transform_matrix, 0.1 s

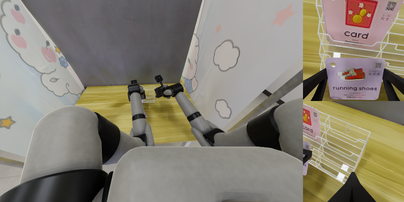R 625 20 108, 66 40 -63, 51 -86 -1, 0. L 616 171 62, 62 3 -79, 17 -98 9, 78. Base. Camera 63 59 588, 70 0 -72, 0 -100 0
right matrix: 0.549 0.507 0.665 0.625 0.316 -0.862 0.396 0.020 0.774 -0.008 -0.633 0.108; gripper: 0.000
left matrix: 0.770 0.166 0.616 0.616 0.188 -0.982 0.031 0.171 0.609 0.092 -0.787 0.062; gripper: 0.078
base: 0.000 0.000 0.000

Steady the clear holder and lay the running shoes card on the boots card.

right matrix: 0.549 0.507 0.665 0.625 0.315 -0.862 0.397 0.020 0.774 -0.008 -0.633 0.108
left matrix: 0.768 0.167 0.618 0.614 0.190 -0.981 0.028 0.169 0.611 0.096 -0.786 0.070; gripper: 0.075
